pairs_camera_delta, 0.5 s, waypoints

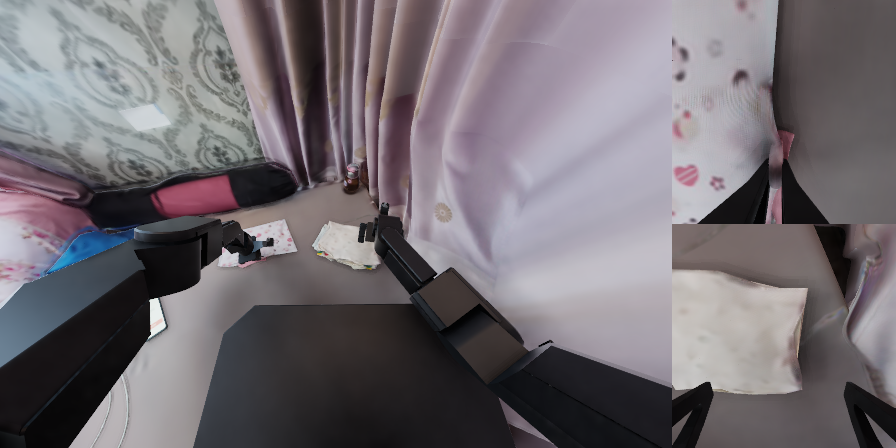R 153 58 687, 6 31 95, 98 14 -11, 99. L -324 141 785, 14 52 84, 25 81 -54, 8. Base. Camera 757, -1 -53 -85

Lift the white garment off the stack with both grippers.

R: position x=+0 y=+0 z=+0 rotation rx=-0.5 ry=-0.4 rz=+0.3 | L: position x=+2 y=-2 z=+1 rotation rx=+0.1 ry=-0.2 rz=+0.7 grip=+16 | base forward=-1 left=+0 turn_left=+0.0
